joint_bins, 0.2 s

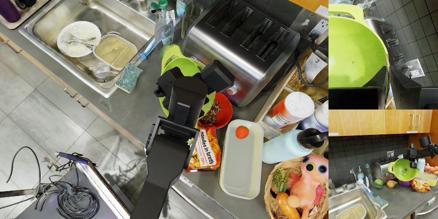R joints 17 81 65 -6 3 -60, 434 127 277, 90 23 -37, 43 -39 81, 3. Camera 173 35 742, 26 23 -94, 61 -79 -2

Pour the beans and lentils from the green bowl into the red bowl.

132 137 134 106 109 164 0
